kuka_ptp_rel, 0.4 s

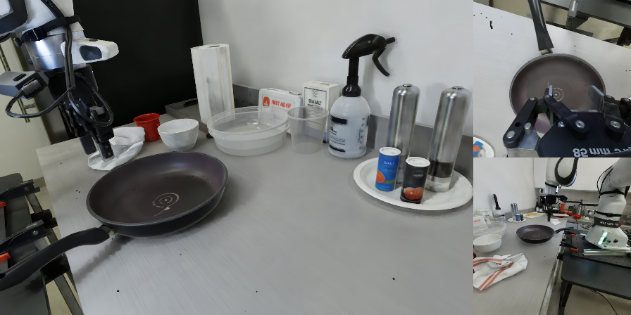R joints 7 -9 -23 -167 -14 161 -17, 342 -78 166, 4 -2 -100, -24 97 -3, 66. Camera 260 -673 390, 50 75 -44, 80 -59 -9

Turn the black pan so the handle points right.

PTP_REL {A1 -9.72, A2 3.34, A3 -7.63, A4 -4.06, A5 -10.25, A6 2.85, A7 -12.95}
GRIP(66.1)
